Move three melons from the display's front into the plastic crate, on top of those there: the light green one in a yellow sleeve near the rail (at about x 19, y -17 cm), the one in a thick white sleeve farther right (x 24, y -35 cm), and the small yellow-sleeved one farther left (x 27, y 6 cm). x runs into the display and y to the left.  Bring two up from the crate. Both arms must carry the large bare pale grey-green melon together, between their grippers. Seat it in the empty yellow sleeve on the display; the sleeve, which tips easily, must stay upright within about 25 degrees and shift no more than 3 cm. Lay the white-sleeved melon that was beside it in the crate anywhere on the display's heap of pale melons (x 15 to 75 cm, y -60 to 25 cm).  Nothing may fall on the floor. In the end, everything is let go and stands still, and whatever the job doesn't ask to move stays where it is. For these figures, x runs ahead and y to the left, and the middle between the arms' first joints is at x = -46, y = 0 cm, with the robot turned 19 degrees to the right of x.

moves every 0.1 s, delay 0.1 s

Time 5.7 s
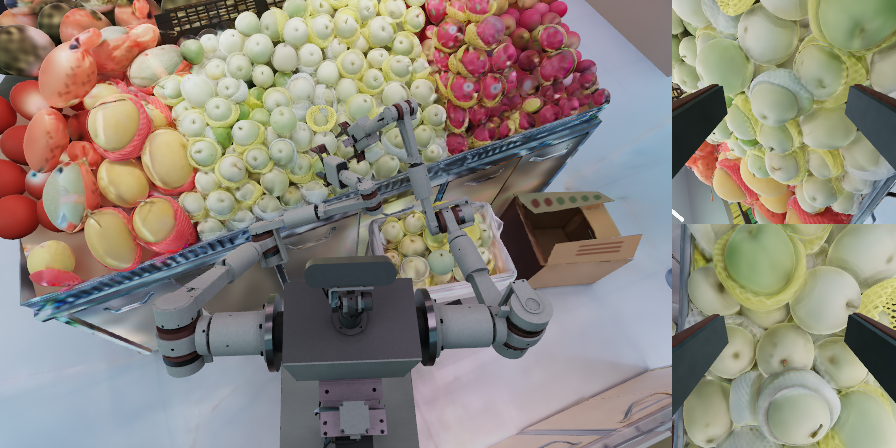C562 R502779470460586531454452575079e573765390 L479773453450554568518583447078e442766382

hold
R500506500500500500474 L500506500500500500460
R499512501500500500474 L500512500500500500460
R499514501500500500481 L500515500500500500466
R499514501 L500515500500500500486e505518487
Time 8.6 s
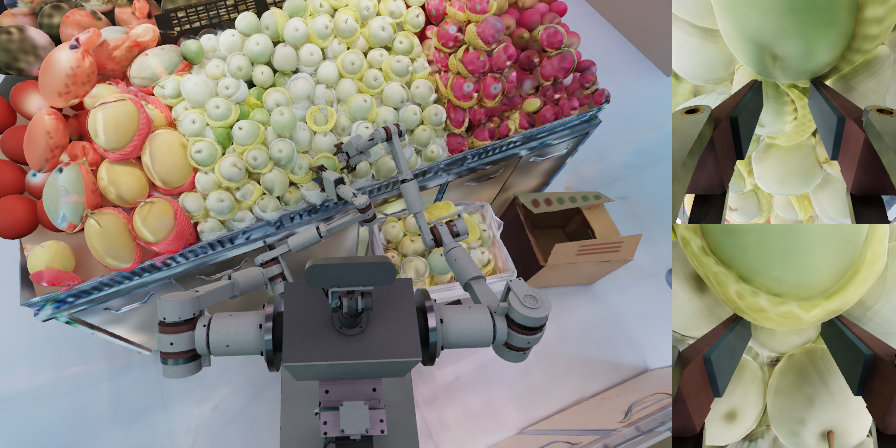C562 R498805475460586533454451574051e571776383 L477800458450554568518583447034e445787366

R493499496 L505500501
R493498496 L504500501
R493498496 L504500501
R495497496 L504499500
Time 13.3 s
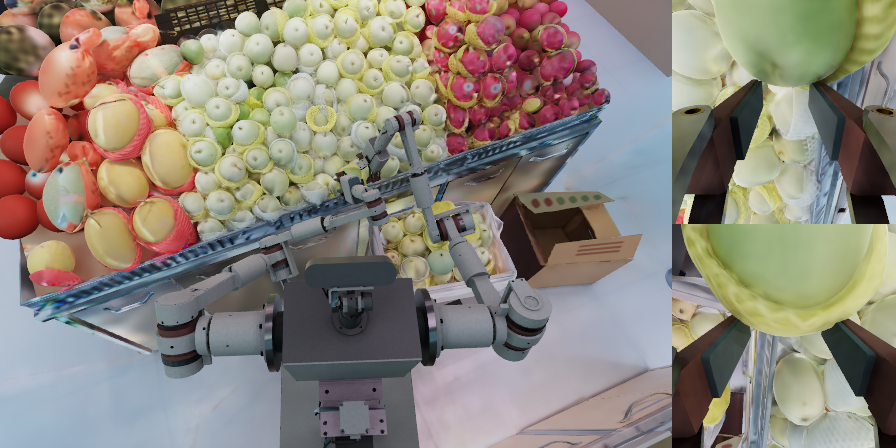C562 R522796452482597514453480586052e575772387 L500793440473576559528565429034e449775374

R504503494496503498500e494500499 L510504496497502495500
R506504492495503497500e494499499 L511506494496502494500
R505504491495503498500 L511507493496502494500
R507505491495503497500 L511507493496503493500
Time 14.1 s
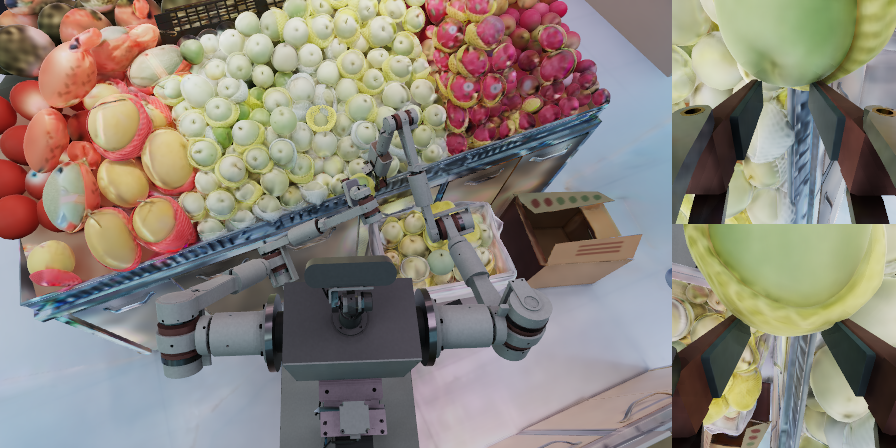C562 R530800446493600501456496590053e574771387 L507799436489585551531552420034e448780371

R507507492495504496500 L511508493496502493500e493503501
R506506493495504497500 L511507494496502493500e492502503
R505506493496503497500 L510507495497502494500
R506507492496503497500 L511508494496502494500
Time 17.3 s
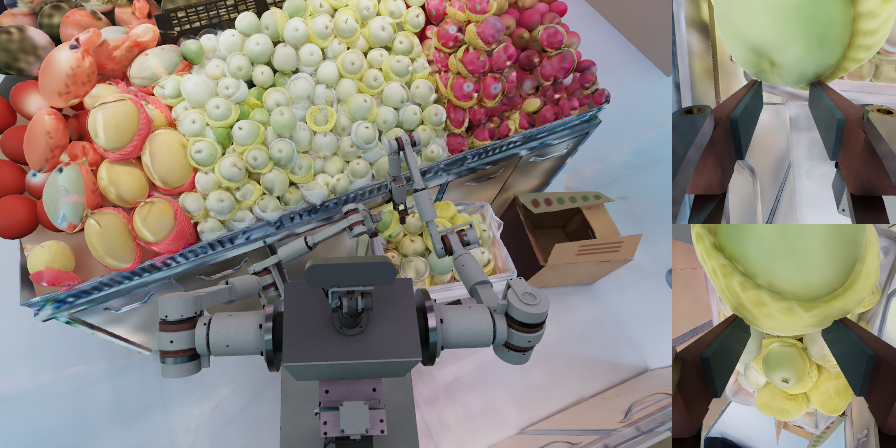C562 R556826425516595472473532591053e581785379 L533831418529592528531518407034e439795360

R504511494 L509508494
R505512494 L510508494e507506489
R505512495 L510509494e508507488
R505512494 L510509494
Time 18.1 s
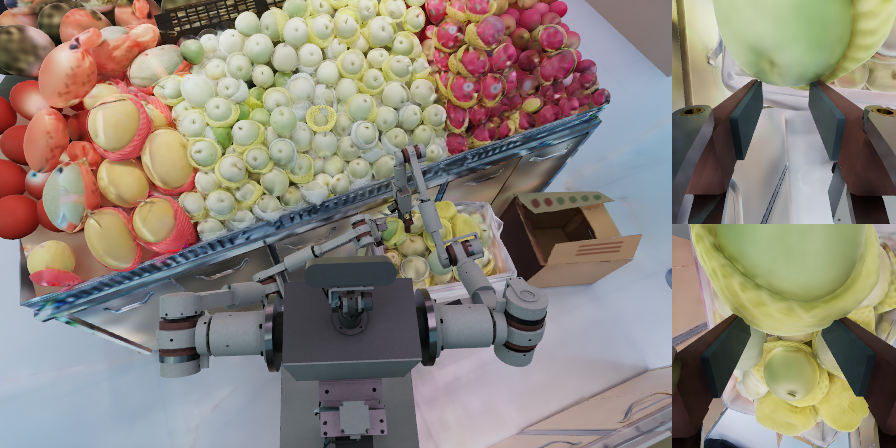C562 R561835421516595472473532591053e586792373 L538840414529592527530518407034e442799354

R502513497 L507510497e506506487
R502513497 L507511496
R502513497 L507510496
R501514496 L507510496
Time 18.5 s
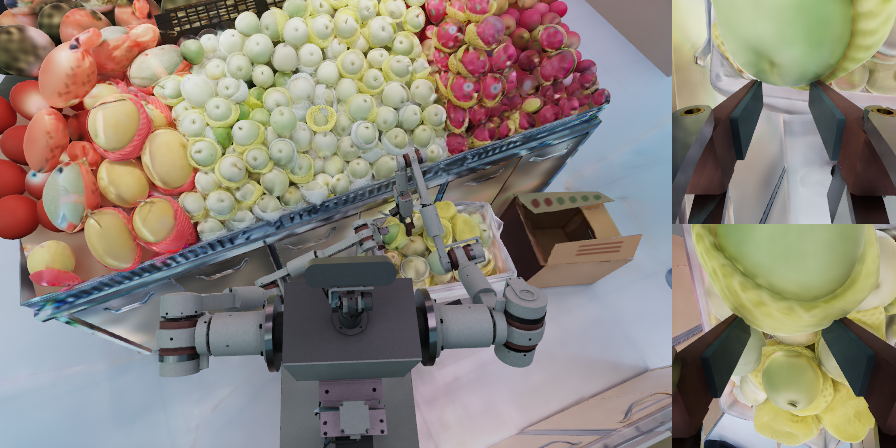C562 R563840420516595472473531591053e587795371 L540846413529592527531518407034e444800351

R501514496 L507510497
R502513497 L507510497e506504489
R500508498 L506506498e506504489
R499508498 L506505497
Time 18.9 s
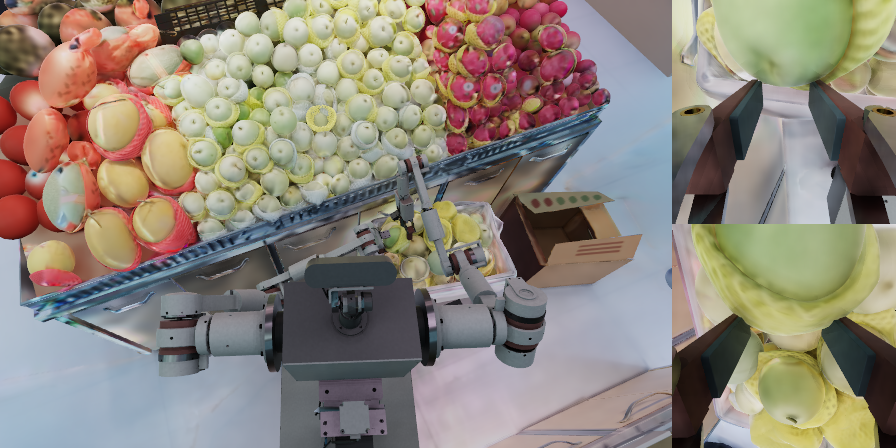C562 R564845419516595472473532591053e588797369 L541851412528592527531518407034e445802348

R499510499 L505506499
R499509499 L504506499
R499508500 L504505499
R498508500 L505505499
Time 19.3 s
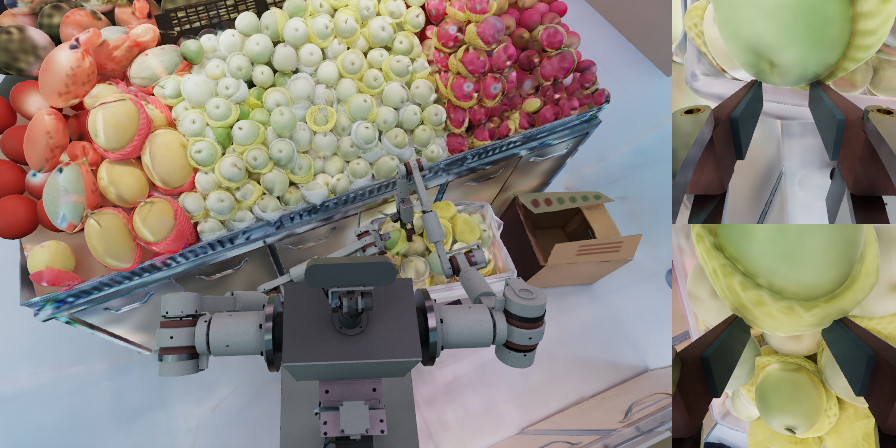C562 R564849419516595472473531591053e589798367 L541854411528592527531518407034e446803346

R498507499 L505504500e504503492
R499506499 L504503500e505503492
R499506499 L505503498
R498506499 L504502499
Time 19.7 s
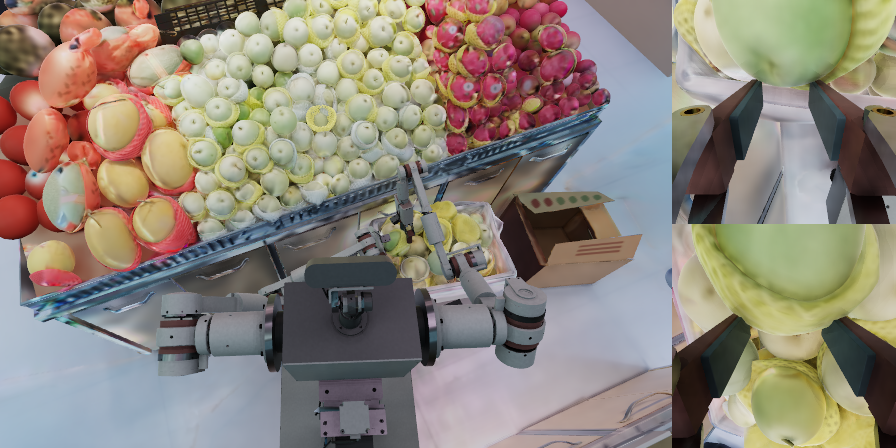C562 R565852419516595472473532591053e589798367 L542857411528592527530518407034e446804345

R498505500 L504501500
R498503500 L504500500
R498502500 L504500500
R498503500 L504500500
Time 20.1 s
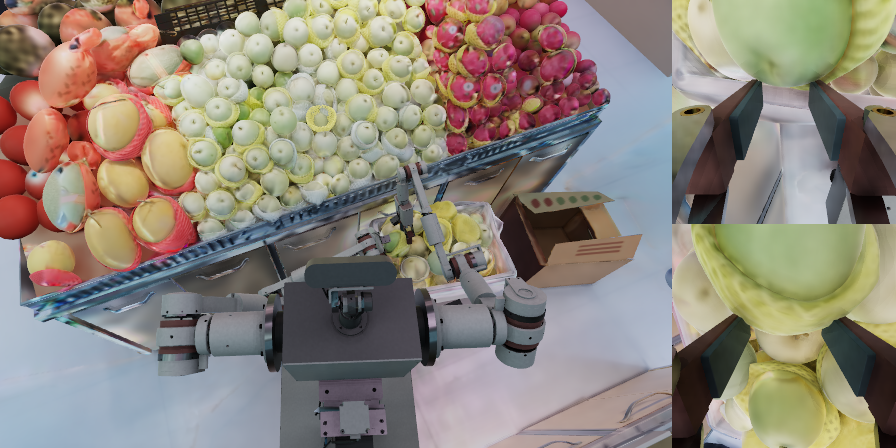C562 R565853419517595472473532591053e589799366 L542859411528592527530518407034e446804344

R498504499 L504500499
R498503499 L504500499
R498503500 L504499500
R498503500 L504499500
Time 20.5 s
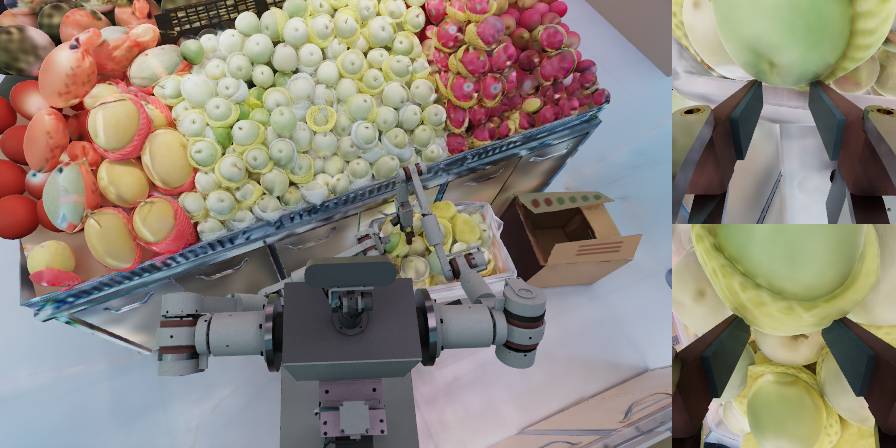C562 R565854419517595472473532591053e589799366 L542860411528592527530518407034e446804344

R498502500 L504499500e503501495
R498503500 L504499500e504501494
R498503499 L504500499
R498502499 L504500499
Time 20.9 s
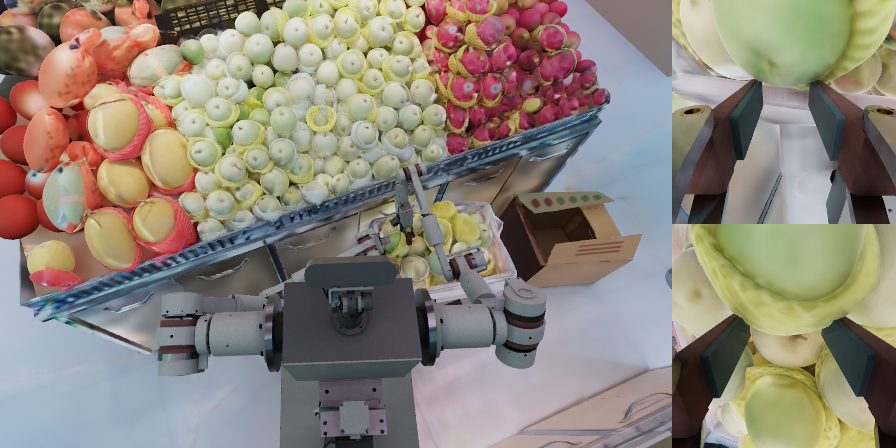C562 R565856418517595472473532591053e589799366 L542861411528592527530518406034e447804343

R498503500 L504499500
R498503500 L504499500
R498502500 L504499500
R498502500 L504500500
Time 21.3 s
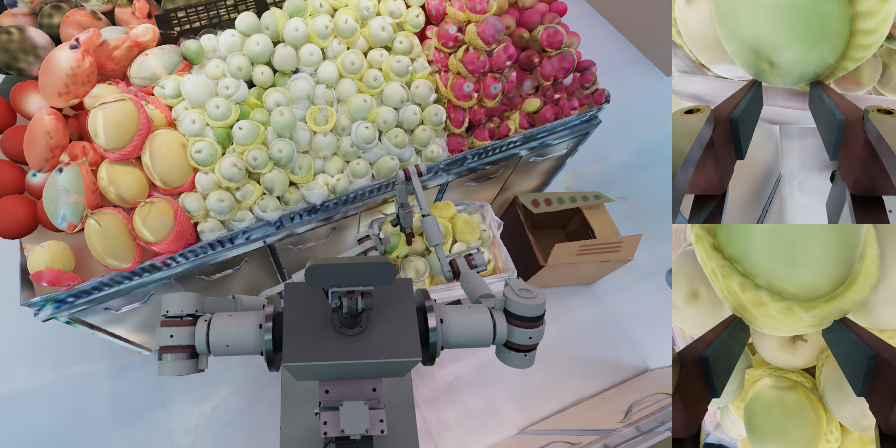C562 R565856418517594472473532591053e589799365 L542862411528592527530518406034e447805342

R498502500 L504499500
R498501500 L504498500
R498501500 L504497500
R498501500 L504497500
R498500500 L503497500
R497500500 L503497500
R497501500 L504497500
R498501500 L504497500
R498500500 L504497500
R500500501 L500500500
R503500502 L497502500
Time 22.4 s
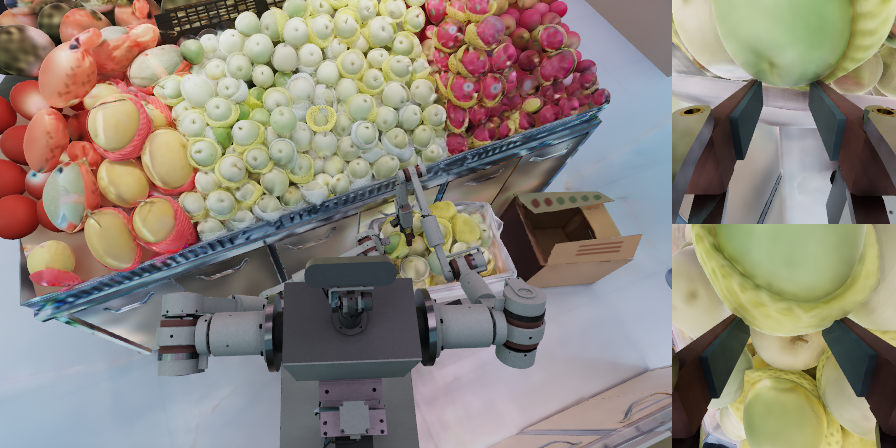C562 R565857418517594472473532591053e589800365 L542862411529592527530518406034e447805342

R504500502 L497502500
R504500502 L496503500
R506496503 L494498499
R509492503 L492494498
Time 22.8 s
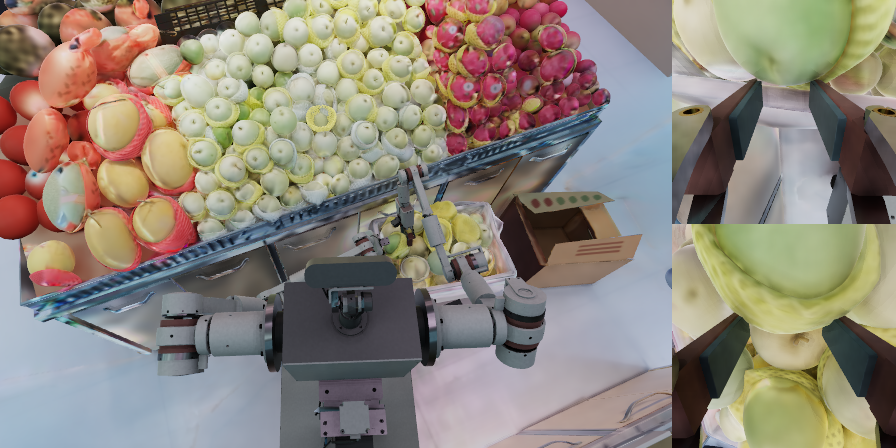C562 R566857419515595472474532591053e590799366 L542862411531591528530518406034e445806341

R505494502 L495497498
R502489502 L496490499
R501480502 L495481498
R500468504501500500518 L495469498
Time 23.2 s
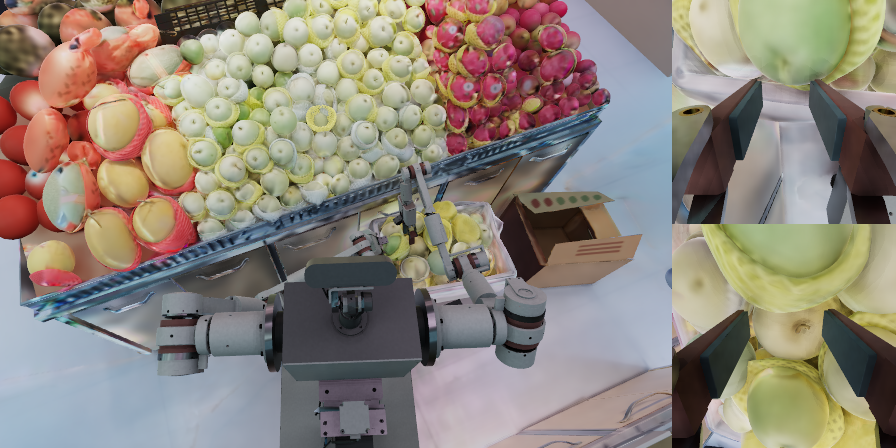C562 R567851419515595472474531591053e592799367 L540856410532590528530518406034e444806342

R500460505501500500518 L494461497
R507462492507500503513 L504461490494496496500
R514465478513500506500 L514464482488493493500
R518468472514500507500 L517464480486493493500
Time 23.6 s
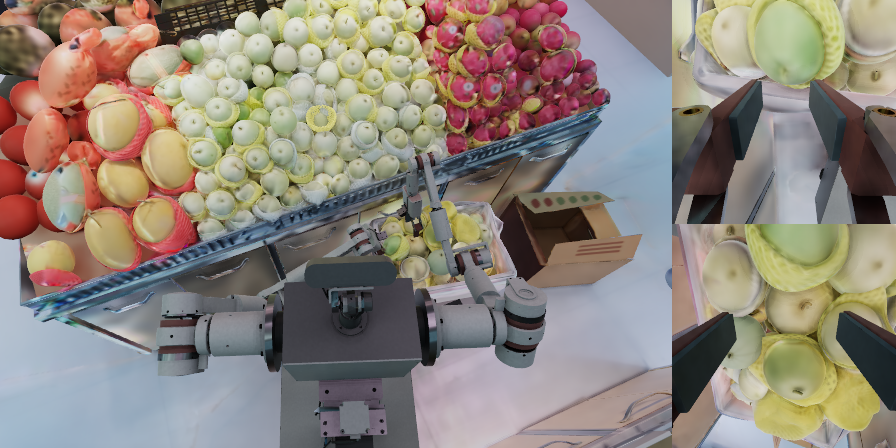C562 R570834416510598482472520594070e595799367 L541840405535591522536508407034e446804344

R518468473514500506500 L517465480486493493500e505484524
R511482485509501503500 L509480491493497496500e498490519
R503498497 L501495501
hold
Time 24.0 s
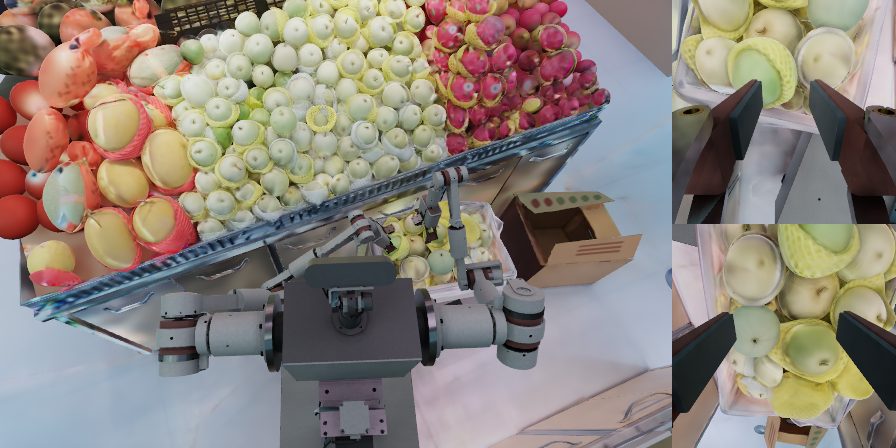C562 R575825409504600494472507596070e602804359 L546830401541590513542494409034e450800349

hold
hold
L502502499498499499500e498500502
L508509493495499497500e492500506
L513517488491498495500e485500510
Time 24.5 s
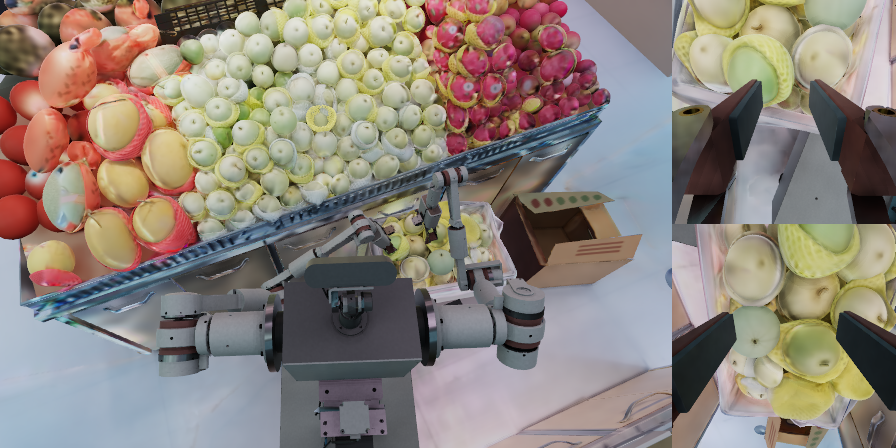C562 R575826410504600494472507596070e602804359 L548832398543590509542489410034e447800350

L513523484487496493500e478500514
L511525483484494492500e473499517
L508525484481492493500e472497518
L504522489481490494500e474496517
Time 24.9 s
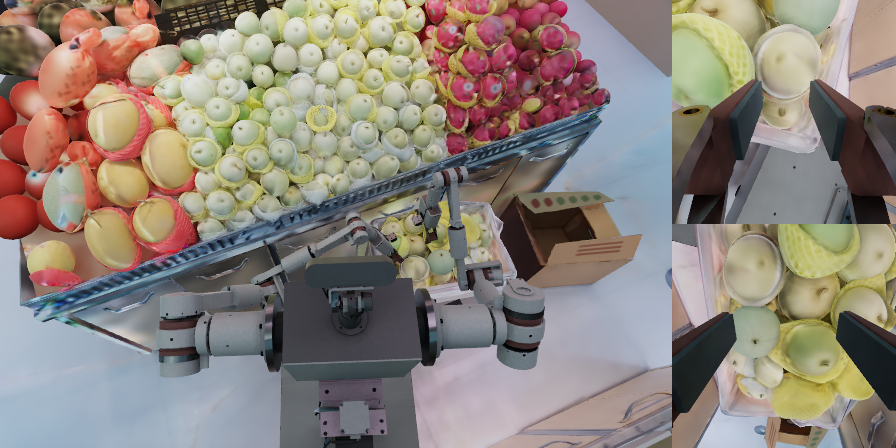C562 R575826409504600494472507596070e602804359 L555842391555583492546462420034e438799355

L500517494483490495500e475496515
L498513498486491496500e480496512
L498508501492494498500e488498507
L498504501498498500500e496499502
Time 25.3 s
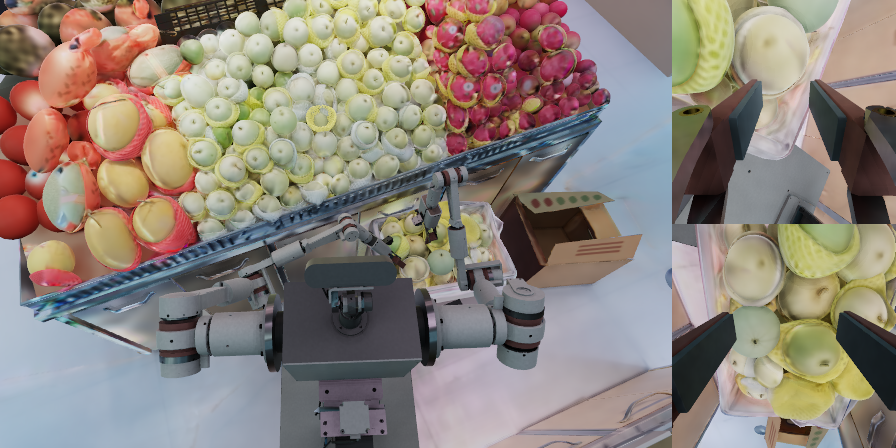C562 R575826409504600494472507596070e602804359 L555847389563576484552444436034e430798360

hold
hold
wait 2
R501505499501500501500e503503494
R504520495503500502500e509513478
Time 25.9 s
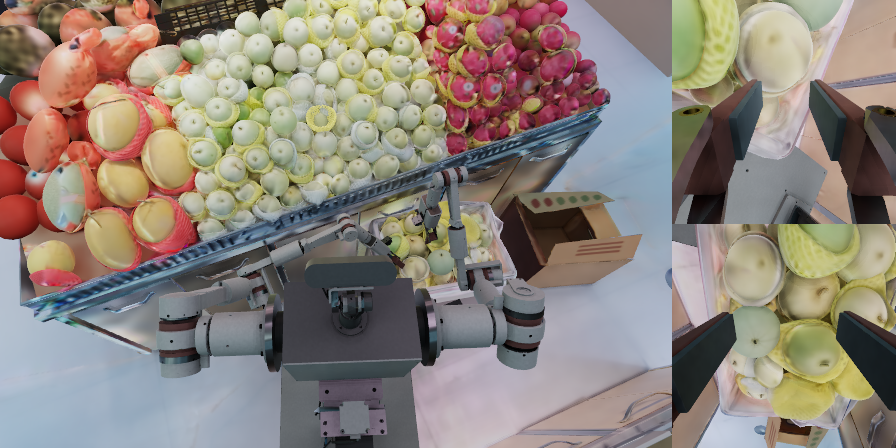C562 R575826410503600495472506596070e604807355 L555847389562576484553443436034e429798360

R509535489507500504500e516523456
R513544483509500505500e522527438
R516544476510501505500e526525428
R516538472510501504500e527519423
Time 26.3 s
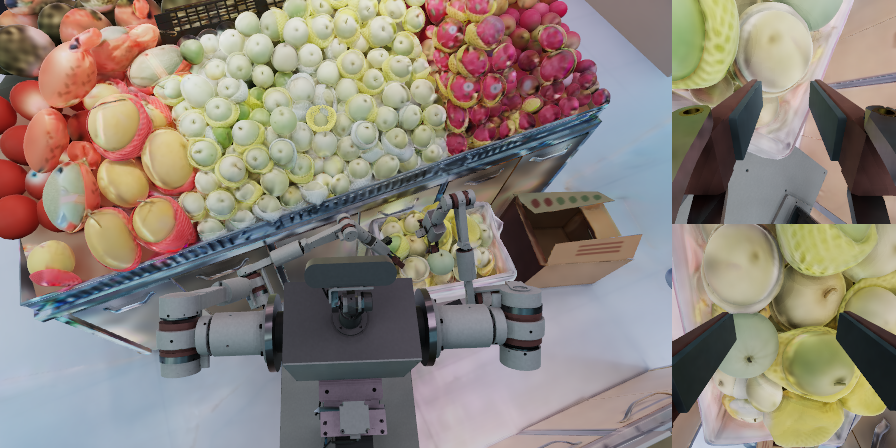C562 R579843404495599509472490596070e611814335 L555847389562576484553443436034e429798360

R515529471509500503500e523511430
R512519475507500502500e519504442
R507511483504500501500e512501465
R503504492e504500487
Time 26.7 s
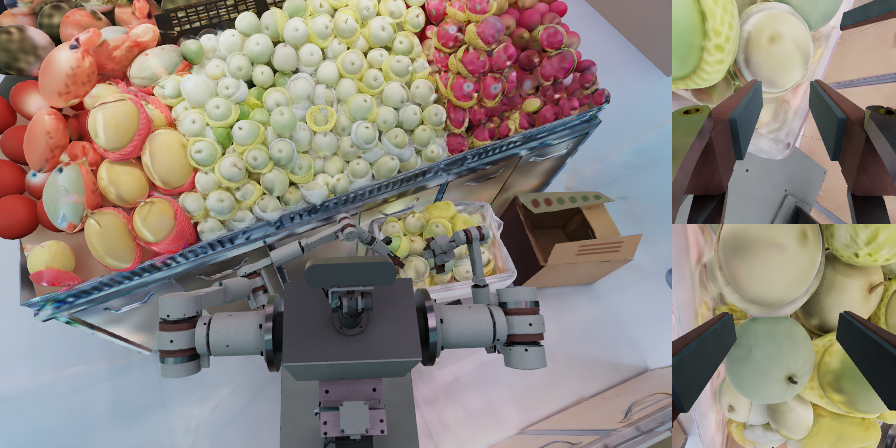C562 R584852395491598520473479594070e620818312 L555847389562576484553443436034e429798360

R501501498
hold
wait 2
R499505500 L500506499
R499510500 L501512498
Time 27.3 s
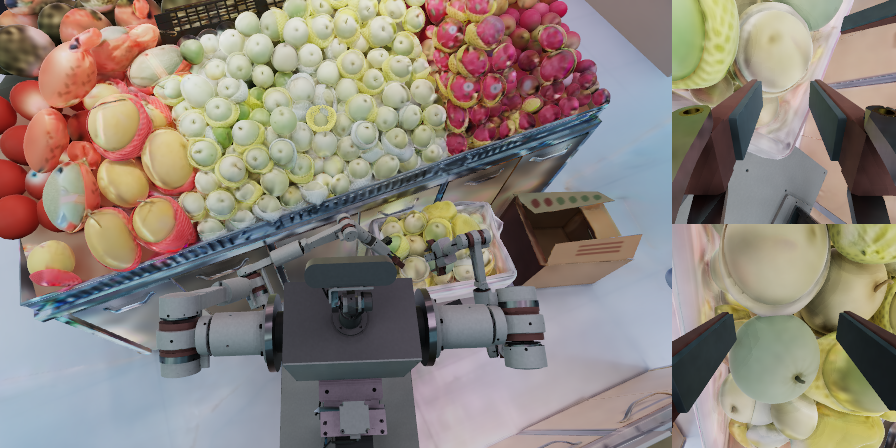C562 R584852395491597521473477594070e621818309 L556848390563576484553443437034e430799359

R499512499 L502513497e511512481
R499512499 L502513497e513513477
R498512500 L503513496
R498510500 L502511496
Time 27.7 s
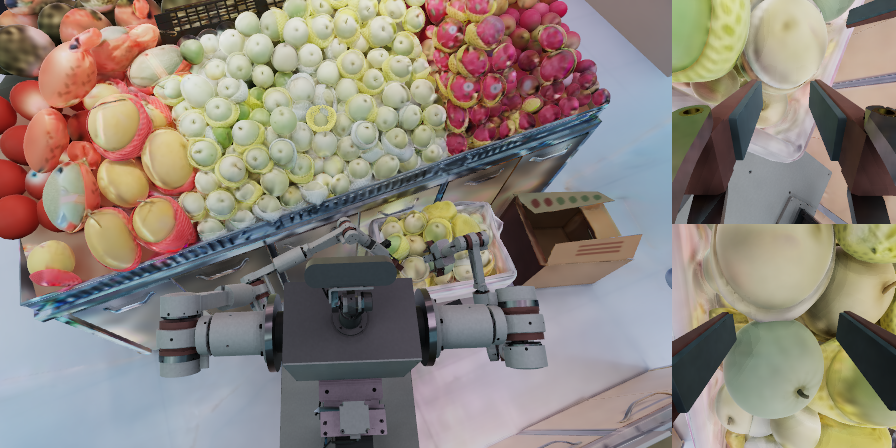C562 R584857396491597521474477594070e621818307 L555855389562577484553444436034e432802354

R499510499 L502511498
R500513500 L503512498e509506487
R500514500 L503513498e511506485
R499514499 L504513497
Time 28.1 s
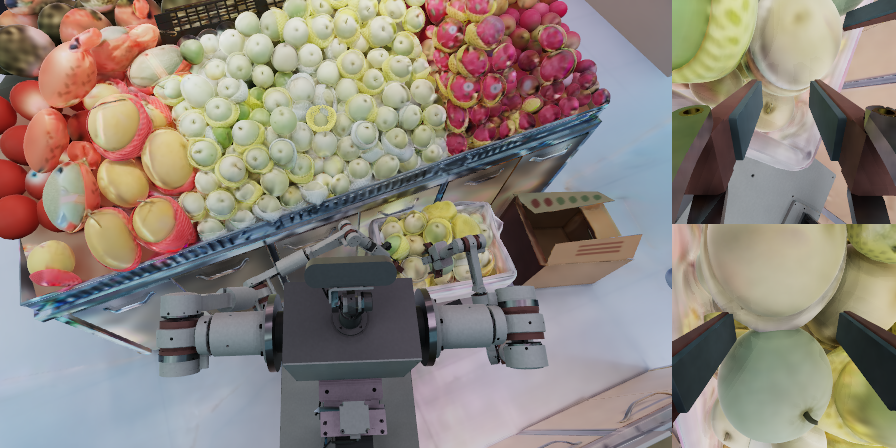C562 R584862396491597521474477594070e621818305 L556860388562577484553444436034e434803351

R499510499 L502509498
R500509500 L502508499
R500511501 L503510499
R499509499 L503509498
